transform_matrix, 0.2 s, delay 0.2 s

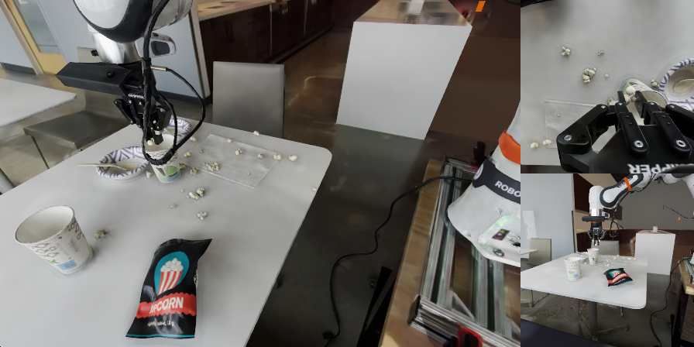R 661 258 165, 2 -1 -100, 97 22 2, 22. Camera 173 530 447, 46 -64 -62, -82 -57 -3
matrix: -0.222 0.975 0.023 0.661 0.975 0.222 -0.015 0.258 -0.019 0.019 -1.000 0.165; gripper: 0.022

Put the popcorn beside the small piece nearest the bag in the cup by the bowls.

matrix: -0.146 0.989 -0.006 0.696 0.989 0.146 0.002 0.237 0.003 -0.006 -1.000 0.148; gripper: 0.021
